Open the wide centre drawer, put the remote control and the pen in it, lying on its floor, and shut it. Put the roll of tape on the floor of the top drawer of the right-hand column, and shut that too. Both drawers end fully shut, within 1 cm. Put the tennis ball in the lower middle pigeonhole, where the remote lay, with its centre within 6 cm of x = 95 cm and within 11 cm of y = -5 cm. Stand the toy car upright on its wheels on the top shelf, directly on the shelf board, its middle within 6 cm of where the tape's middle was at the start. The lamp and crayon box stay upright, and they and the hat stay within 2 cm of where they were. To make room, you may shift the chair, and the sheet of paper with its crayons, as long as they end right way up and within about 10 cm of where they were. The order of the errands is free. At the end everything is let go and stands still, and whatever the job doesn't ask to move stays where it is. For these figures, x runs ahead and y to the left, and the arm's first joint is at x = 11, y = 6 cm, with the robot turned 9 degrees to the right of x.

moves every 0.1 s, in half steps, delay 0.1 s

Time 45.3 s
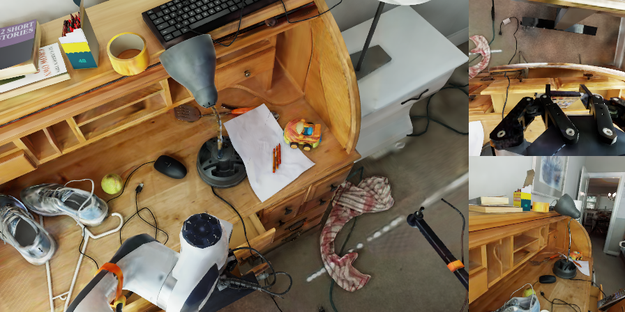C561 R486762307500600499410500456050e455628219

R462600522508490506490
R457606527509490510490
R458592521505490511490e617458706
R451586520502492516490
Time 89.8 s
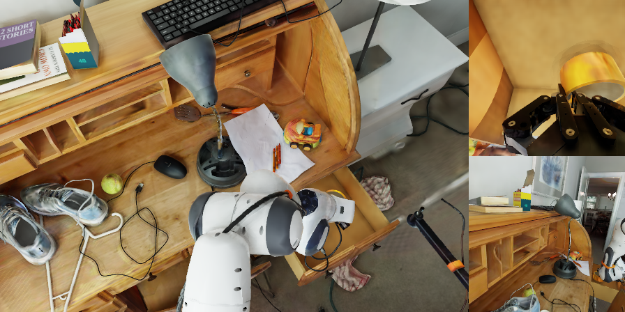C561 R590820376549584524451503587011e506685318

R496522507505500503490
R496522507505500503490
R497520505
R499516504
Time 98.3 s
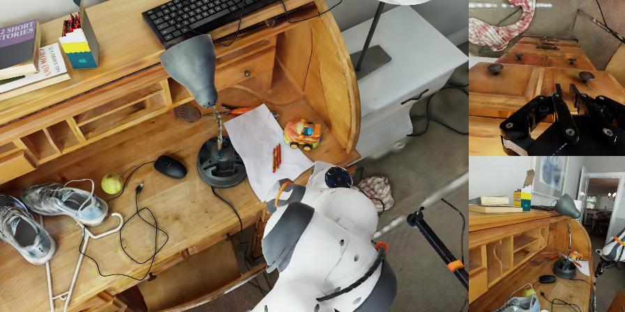C561 R557809378493597522415506447020e538661294

R502506557515512501500
R500506560515512502500
R500506560515512502500
R500506560515512502500
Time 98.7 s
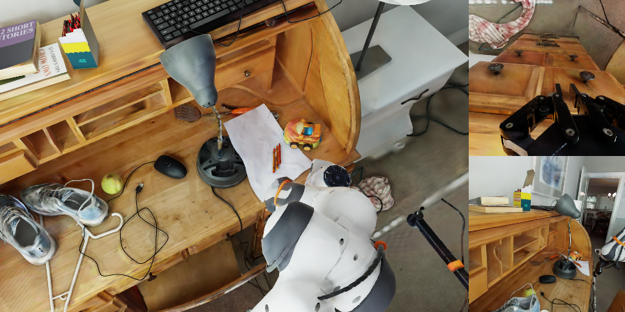C561 R556809381493597523415506447020e538662294

R503506555513512501500
R506506550513512501500
R507506546513512501500
R507506546513512501500
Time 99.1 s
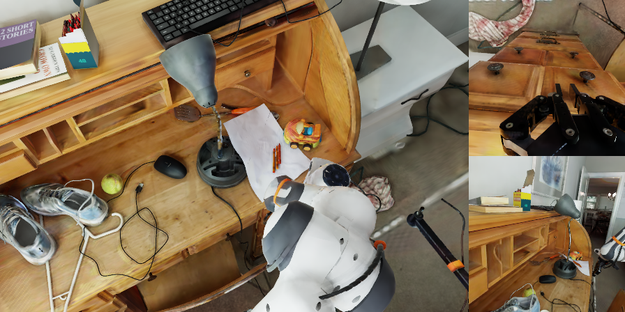C561 R555809382492597524415506447020e538662294

R507506546513512501500
R507506546513512501500
R507506546513512501500
R507506546513512501500
R517504527510512500500
R528504505508512498500
R538488488505512497500
R547472472501512496500
R542426471501514496500
R531382476501512498500
R513352478496520509540
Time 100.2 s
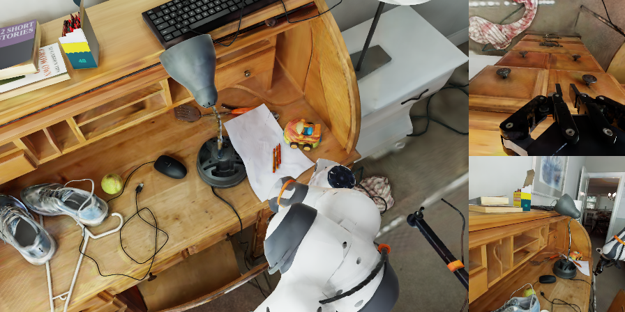C561 R560804380494597525414508449020e538658290

R497336478493528522540
R490336476491536531540
R490344476488540536540
R490356476489544538540
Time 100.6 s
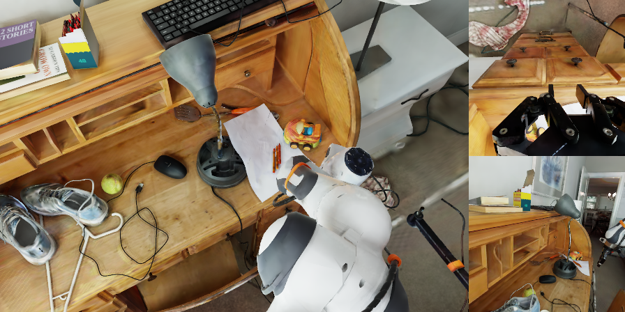C561 R558780378484596522409494458051e534645281

R489362480487546538538
R495378495487552532529
R500390510485556524519
R509420529486560512510
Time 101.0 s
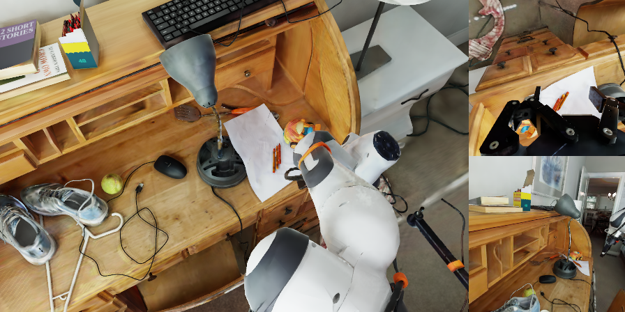C561 R555763375473594519406478475083e530637274

R514444542484560502500
R517470551484560492500
R524486554482560484500
R530494556481560480500
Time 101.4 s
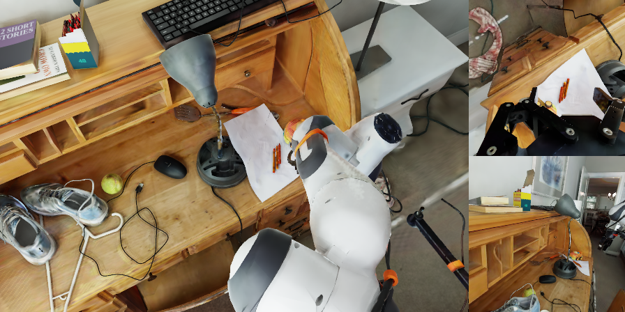C561 R554755379476595518403475500089e525634274

R535496559482560478500
R540496562484560475500
R541500564484560477500
R541504566484560477500
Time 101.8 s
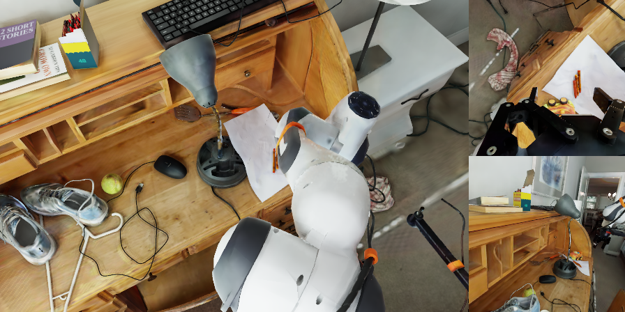C561 R554753386491599511405488530089e520635280

R539508567484560477500
R542510568482560478500
R540512570482560478500
R541512572484560477500
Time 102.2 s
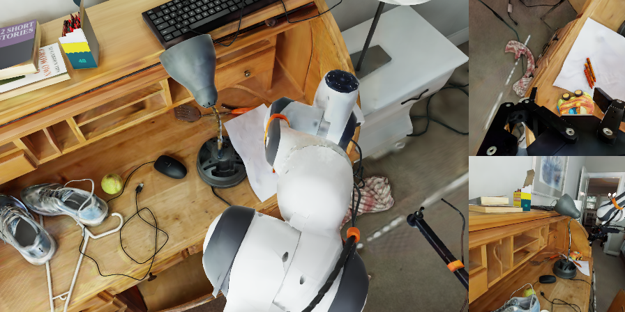C561 R556752392502600504413500550089e517638286

R541512574484558475500
R541516574485558475500
R540518577487558474500
R536526580494560475500e483602589
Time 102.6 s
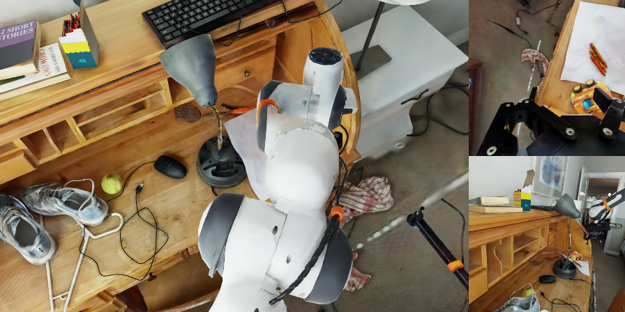C561 R557752398511599493429513569089e515645295

R532534581502560473500e479602581
R526544580512558472500
R518552580520556472500
R515554577524554473500
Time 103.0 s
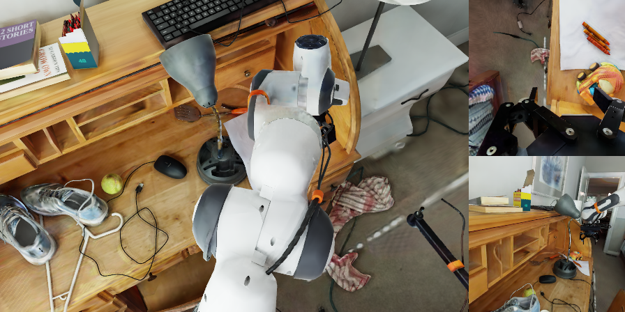C561 R558755407519597488454520586089e511655304

R515554579530552472500
R518554580532552470500
R515554579532552470500
R515550577532548471500
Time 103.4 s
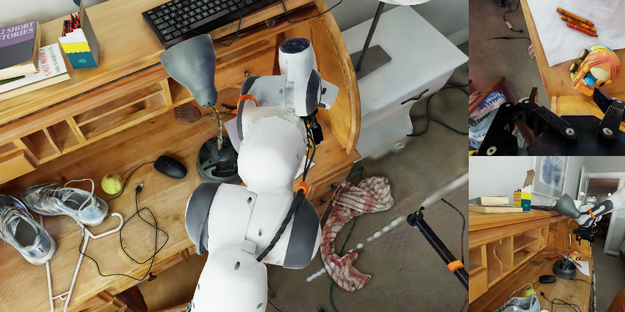C561 R557761415528596493478514596089e508661309

R514546573531542474500
R516542566527536477500
R519532553520526483500
R518528549518522483500
